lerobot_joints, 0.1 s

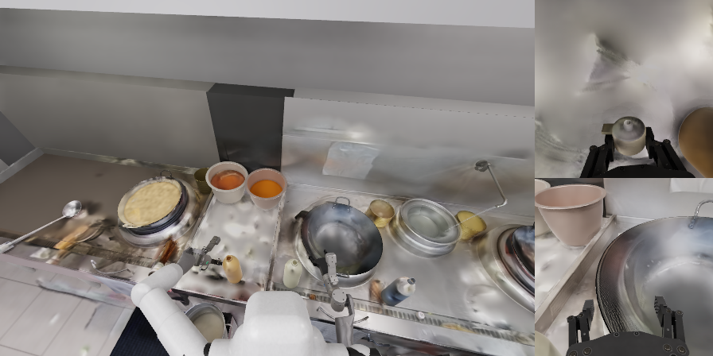R joints -21 10 2 -120 8 25 7, 468 -221 242, 95 16 -26, 17 -99 1, 72. L joints -81 52 126 -69 -102 27 -8, 488 345 42, 31 -23 -92, -31 -94 13, 35. Camera -52 33 1324, 70 2 -71, 3 -100 0
{"right_j1.pos": -21.4, "right_j2.pos": 9.8, "right_j3.pos": 2.3, "right_j4.pos": -120.2, "right_j5.pos": 7.8, "right_j6.pos": 24.7, "right_j7.pos": 6.7, "right_grip.pos": 100, "left_j1.pos": -81.2, "left_j2.pos": 52.0, "left_j3.pos": 125.9, "left_j4.pos": -69.4, "left_j5.pos": -101.7, "left_j6.pos": 27.4, "left_j7.pos": -8.5, "left_grip.pos": 49}

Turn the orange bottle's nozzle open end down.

{"right_j1.pos": -21.4, "right_j2.pos": 9.8, "right_j3.pos": 2.3, "right_j4.pos": -120.2, "right_j5.pos": 7.8, "right_j6.pos": 24.7, "right_j7.pos": 6.7, "right_grip.pos": 100, "left_j1.pos": -78.8, "left_j2.pos": 55.7, "left_j3.pos": 126.1, "left_j4.pos": -71.3, "left_j5.pos": -96.4, "left_j6.pos": 16.1, "left_j7.pos": -12.7, "left_grip.pos": 0}
